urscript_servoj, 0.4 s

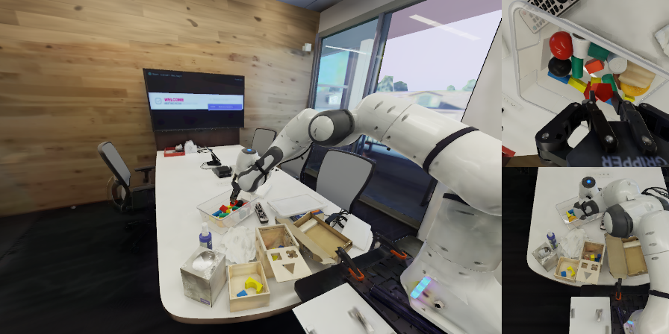R joints 16 67 5 -73 -18 162 -20, 765 283 127, 37 9 -93, -74 64 -23, 32. Camera -106 577 656, 86 -39 -34, -41 -91 2
servoj([0.2764, 1.1761, 0.0899, -1.2671, -0.3055, 2.8215, -0.3507])
rq_move(161)

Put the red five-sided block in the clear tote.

servoj([0.2831, 1.3395, 0.0968, -1.0668, -0.3064, 2.7921, -0.3855])
rq_move(192)
